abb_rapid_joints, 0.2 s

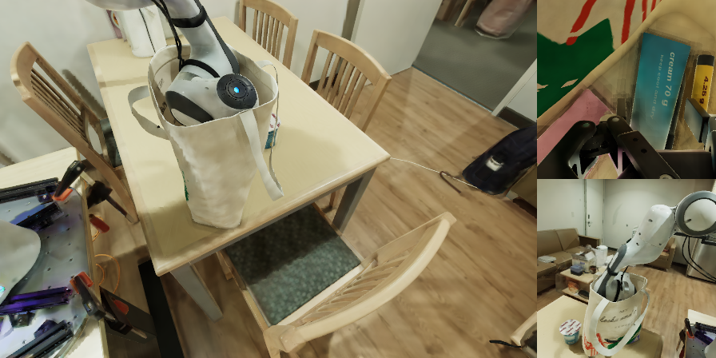R joints 9 38 -3 -125 60 154 33, 512 73 29, 1 35 -94, 99 13 6, 56. Camera 358 -417 605, 31 54 -78, 87 -49 1
MoveAbsJ [9.0,38.2,-3.4,-124.6,59.7,153.9,33.2], vmax, fine, tool0;
g_MoveTo 56.4;

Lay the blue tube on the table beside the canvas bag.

MoveAbsJ [9.1,37.7,-3.4,-125.1,59.8,154.0,33.2], vmax, fine, tool0;
g_MoveTo 52.1;
